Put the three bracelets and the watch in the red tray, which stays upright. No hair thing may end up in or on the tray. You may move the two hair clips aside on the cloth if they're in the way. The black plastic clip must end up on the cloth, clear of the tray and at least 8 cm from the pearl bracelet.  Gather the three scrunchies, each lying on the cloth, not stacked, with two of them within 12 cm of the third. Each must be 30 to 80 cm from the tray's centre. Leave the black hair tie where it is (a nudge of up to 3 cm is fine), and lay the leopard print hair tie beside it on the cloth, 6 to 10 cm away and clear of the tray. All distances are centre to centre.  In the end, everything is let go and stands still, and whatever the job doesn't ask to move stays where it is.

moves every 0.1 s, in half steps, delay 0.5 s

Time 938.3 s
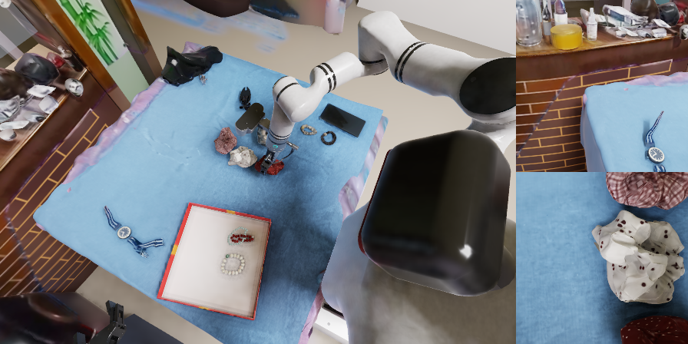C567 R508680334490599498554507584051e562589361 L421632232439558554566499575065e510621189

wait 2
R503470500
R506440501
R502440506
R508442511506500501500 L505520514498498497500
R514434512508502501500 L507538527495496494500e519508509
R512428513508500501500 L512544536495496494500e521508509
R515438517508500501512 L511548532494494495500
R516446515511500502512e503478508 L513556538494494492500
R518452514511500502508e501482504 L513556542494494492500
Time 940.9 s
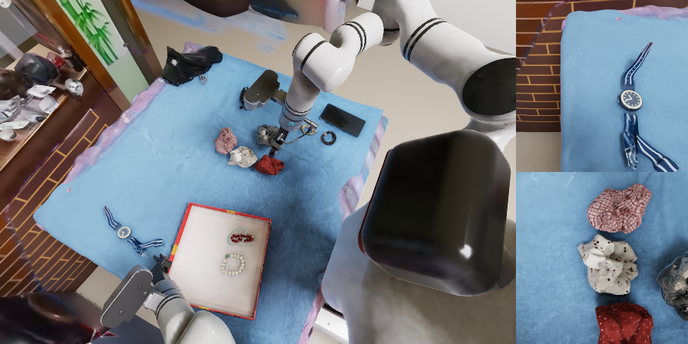C567 R514653337489599507555500584063e562576366 L429667258445575537555499584043e516625200

L500512503
L501508504499500498500e478492486
L502504503e477490482
L495500496
hold
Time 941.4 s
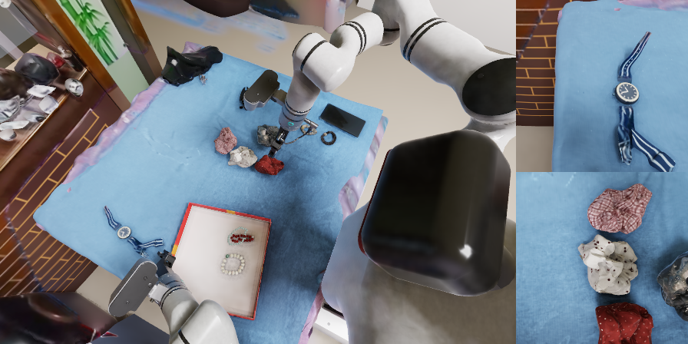C567 R514652337489599507555500584063e562576366 L430670260445576536554499584043e513624197

hold
hold
hold
L477508512
L454514526500502500500
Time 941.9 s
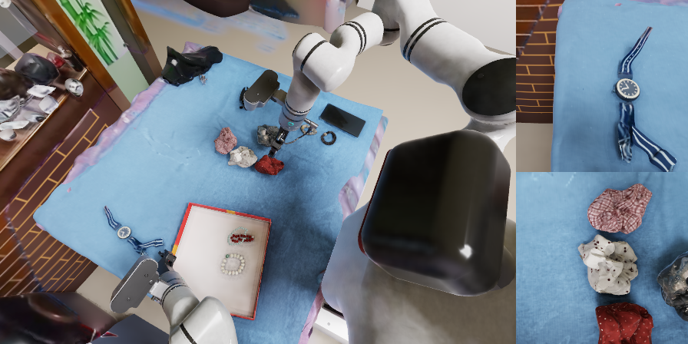C567 R514652337489599507555500584063e562576366 L430672260446577535554500584043e509622195

L443512537500504500500e431472513
L441512541e426466514
L435510537500504503500
L459504525
L468508524
L463520524500502500500e462474523
L464518526e462472525
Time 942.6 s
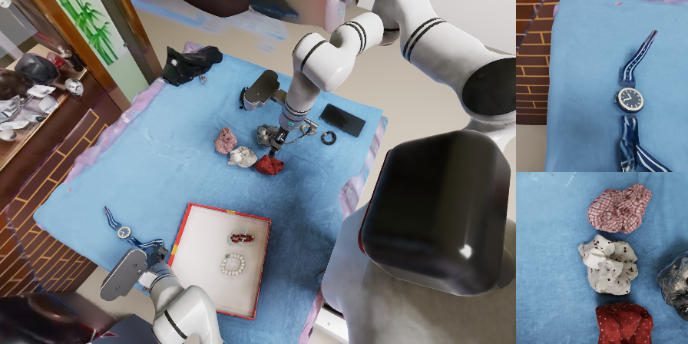C567 R514652337489599507555500584063e562576366 L422676265447577535554499584043e501619198

L466510522
L479508518
L486510515
L488510514
L494510512
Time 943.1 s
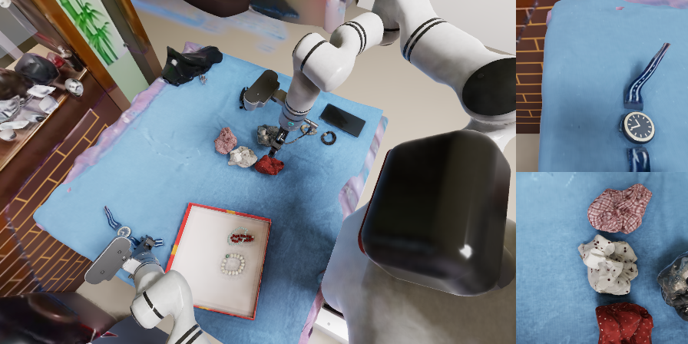C567 R514652337489599507555500584063e562576366 L411680272448577536556500583043e491613204

L495508514
L495510511
L495510511
L495508511
L499504508
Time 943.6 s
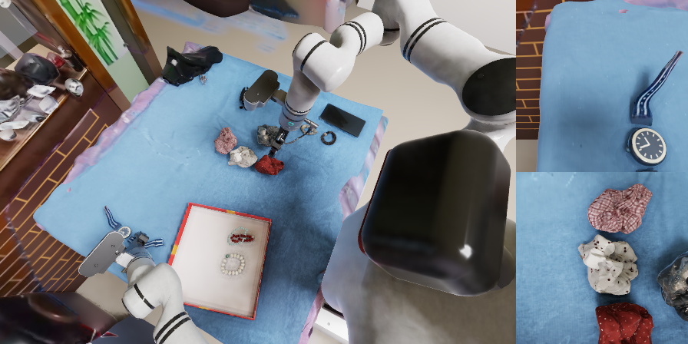C567 R514652337489599507555500584063e562576366 L406683274447577535556501583043e487610209

L500502507
L504502505
L504502505
L502500503e495496496
L502500503e494496495
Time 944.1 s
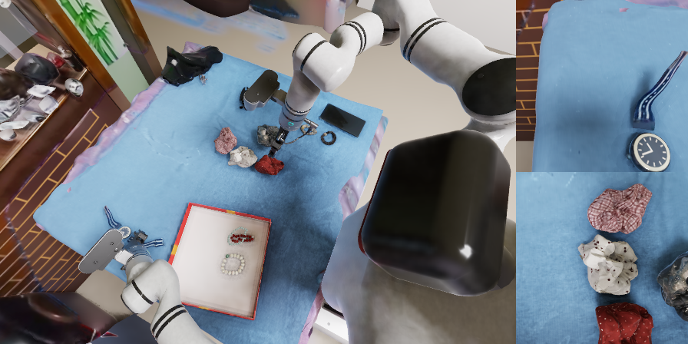C567 R514652337489599507555500584063e562576366 L403685276447577536556500583043e486608213

hold
hold
hold
L500502500
L500504500
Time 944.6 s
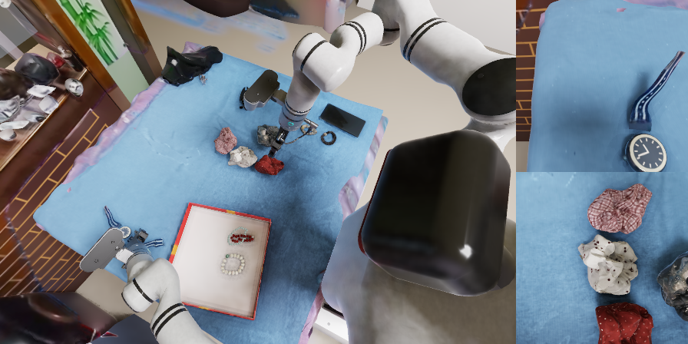C567 R514652337489599507555500584063e562576366 L404686277447577536556500583043e485607213

L500506500
L502508499
L500500500
L500500500
hold
hold
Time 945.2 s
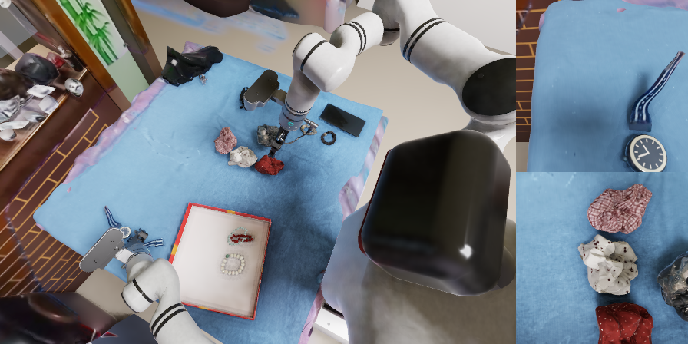C567 R514652337489599507555500584063e562576366 L403686277447577536556500583043e485607213

L499502498501500502460
L499504498501500502460
L500504497500500500471
L502502499500500500481
L502504499500500500481
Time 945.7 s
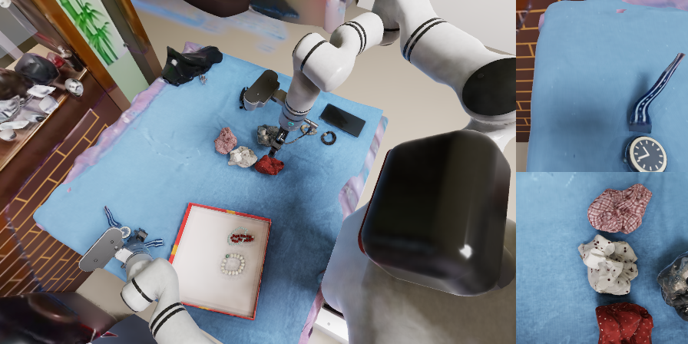C567 R514652337489599507555500584063e562576366 L403686277447577536556500583043e484607214

L502502499500500500481
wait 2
L502476499
L500452500
L497418500
L500400497
L525424487500508503490
L548456477498514501490
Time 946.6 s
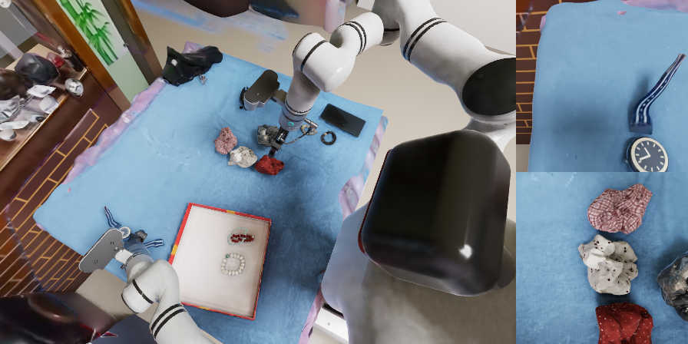C567 R514652337489599507555500584063e562576366 L403686277447576537556499583021e485607213

L554482473499514498490
L554488476500516500490
L561494475500516500490
L564500473500516500490
L566500474500518500490e538518450
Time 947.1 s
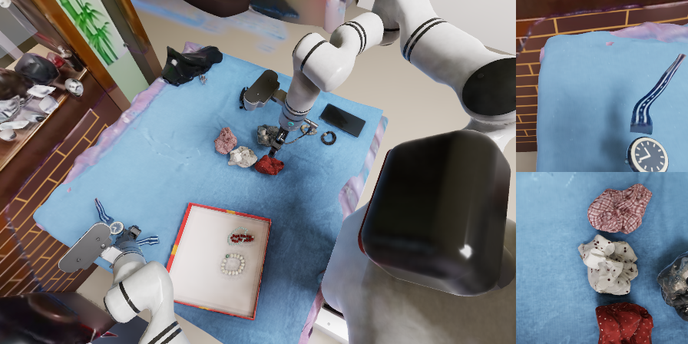C567 R514652337489599507555500584063e562576366 L406668277447576538559500581021e483606205

L566500474500516500490e540514453
L565498477502516499490
L567500476500518500490
L564498473500516500490
L565498477502516499490
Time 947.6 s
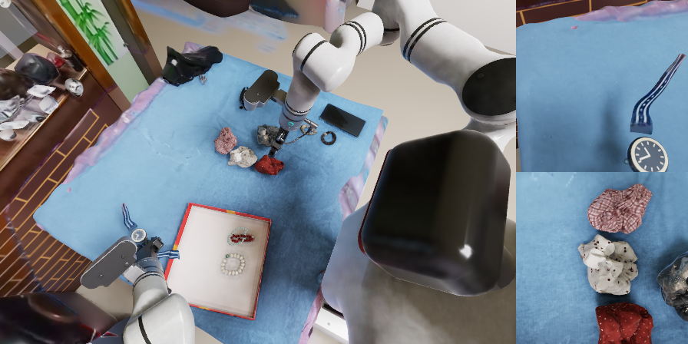C567 R514652337489599507555500584063e562576366 L425666270455577546572501570021e490610189

L562506477501518502490
L562514477501518502490
L561516478502516499490
L535528487500510500490
L514538495e530516503
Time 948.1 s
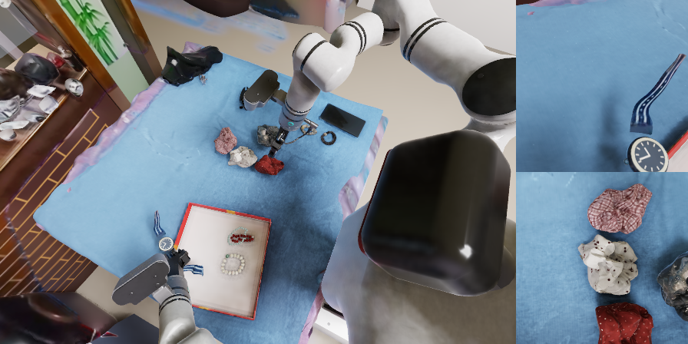C567 R514652337489599507555500584063e562576366 L443667264464577552582500557021e499611177

L504538499e527520510
L505530504
L501522502
L500516503
L498514504
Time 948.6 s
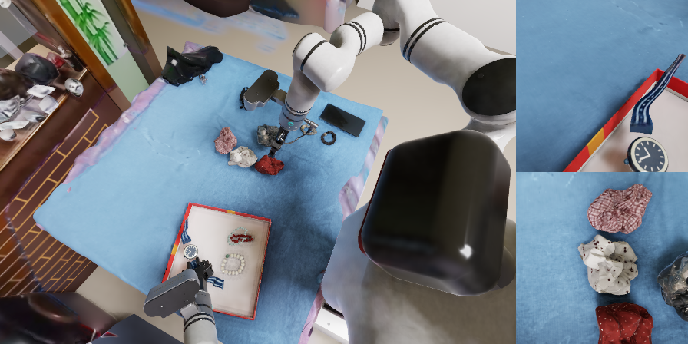C567 R514652337489599507555500584063e562576366 L456673259471578556589501545021e507610168

L498512504
L497510502
L497510502
L498510504
L501508504
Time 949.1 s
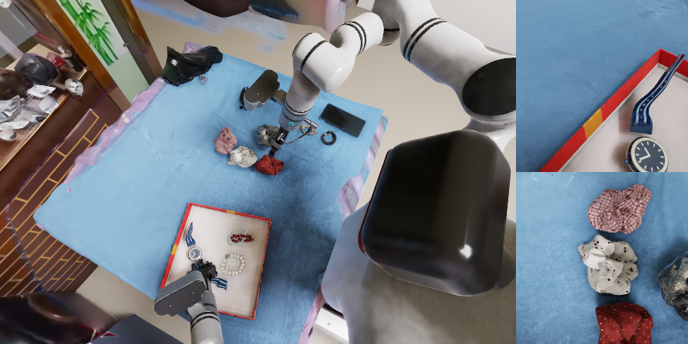C567 R514652337489599507555500584063e562576366 L457680259471578556589500546021e511613170

L498502504503500500519
L497498502503500500518
L497496502500498500515
hold
L498496504
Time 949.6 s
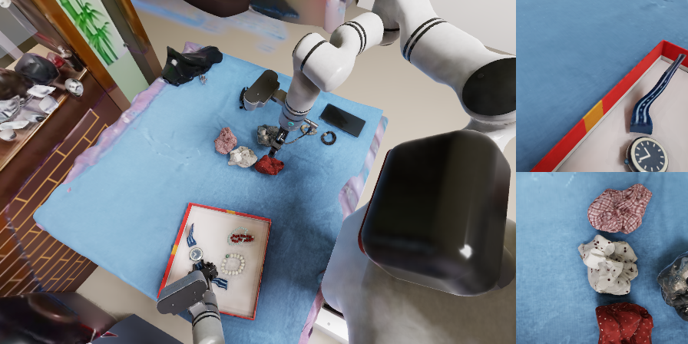C567 R514652337489599507555500584063e562576366 L457684259471578556589500546021e512613171

L498492507
L498494504
hold
hold
hold
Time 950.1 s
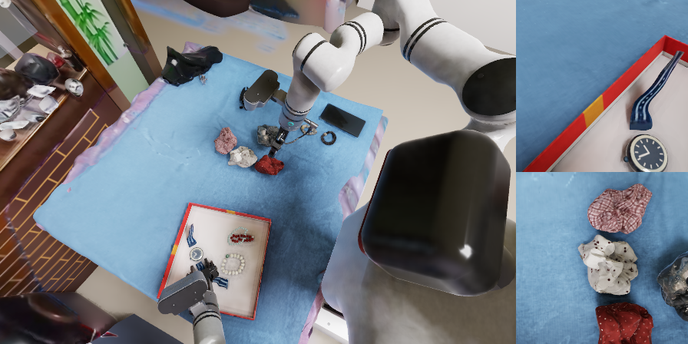C567 R514652337489599507555500584063e562576366 L457685259471578555589500546037e512614171

hold
L505466489
L507432480
L492416461501498502500
L481414450501496502500
L466416446501492502527
L458422446501490502527
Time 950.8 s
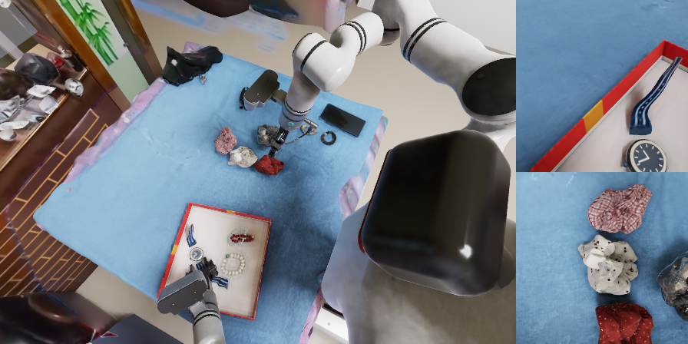C567 R514652337489599507555500584063e562576366 L457682259471577556589500546037e512613170

L461434449500492503517
L467444458501494502500
L484472475e499486488
L496494488e503502500
L503506498
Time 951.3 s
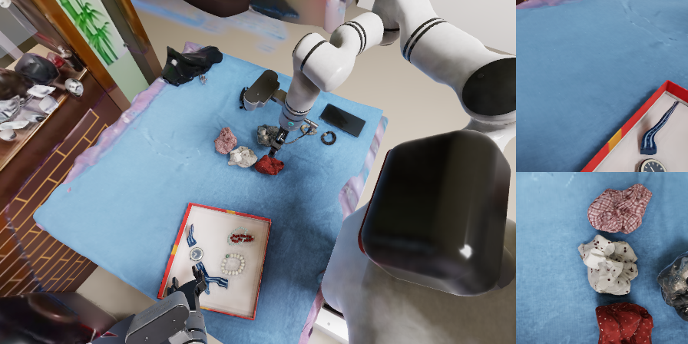C567 R514652337489599507555500584063e562576366 L452660251467575557586499550054e510604161

hold
hold
hold
hold
hold
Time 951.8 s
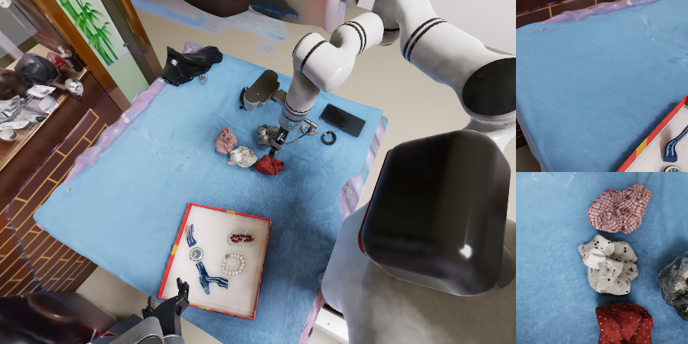C567 R514652337489599507555500584063e562576366 L447651244464574557585500553064e508598156

hold
hold
hold
hold
hold
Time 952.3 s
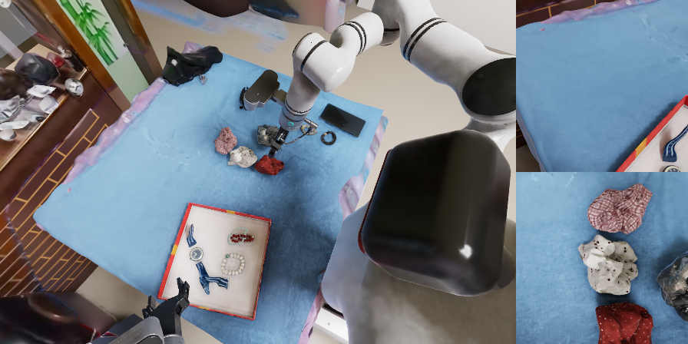C567 R514652337489599507555500584063e562576366 L447651244465574557585500553064e508598156

hold
hold
hold
hold
hold
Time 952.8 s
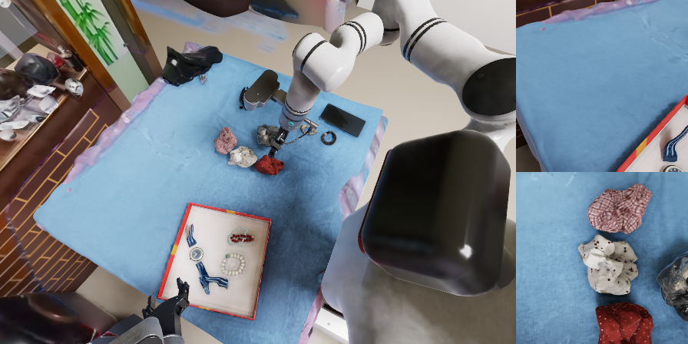C567 R514652337489599507555500584063e562576366 L447651244464574557585500553064e508598156

done
